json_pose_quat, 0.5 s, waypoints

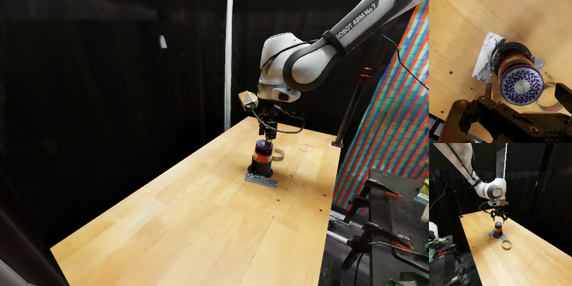R 581 93 147, -1 0 -100, 64 -77 0, 88. Camera 350 662 470, 56 -66 -49, -77 -64 0
{"arm": {"position": [0.581, 0.093, 0.147], "rotation": [0.000, -0.939, -0.343, 0.005], "gripper": 0.088}}

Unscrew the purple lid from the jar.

{"arm": {"position": [0.581, 0.091, 0.135], "rotation": [0.002, -0.939, -0.344, 0.003]}}
